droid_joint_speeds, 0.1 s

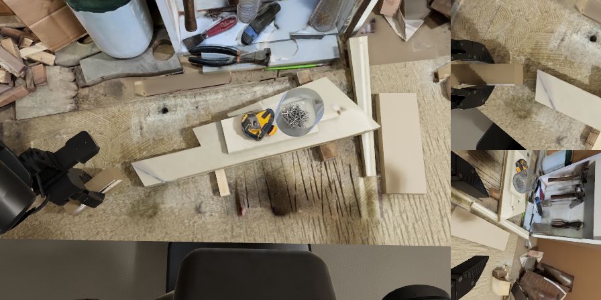R joints 25 -21 -76 -154 0 74 96, 269 -447 248, 76 31 -57, 39 -92 2, 108. L joints 83 82 89 -147 56 89 -35, 243 364 87, 1 -2 -100, -78 -62 1, 40. Camera 152 7 854, 25 4 -97, 2 -100 -4

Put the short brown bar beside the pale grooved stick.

[0.00, 0.00, 0.00, 0.00, 0.00, 0.00, 0.00, 0.00, 0.04, 0.00, 0.04, 0.01, 0.04, 0.00, 0.04, 1.00]
